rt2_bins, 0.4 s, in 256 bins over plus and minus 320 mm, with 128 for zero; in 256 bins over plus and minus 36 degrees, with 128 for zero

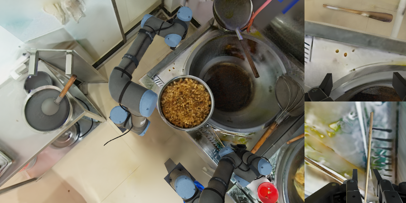R 408 -375 76, 7 34 -94, -98 22 0, 24. L 595 371 267, 1 0 -100, 98 19 1, 87. Camera 60 48 1380, 13 14 -98, 73 -69 0

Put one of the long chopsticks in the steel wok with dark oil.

0 125 134 113 128 128 128 186 128 128 128 128 128 128 0
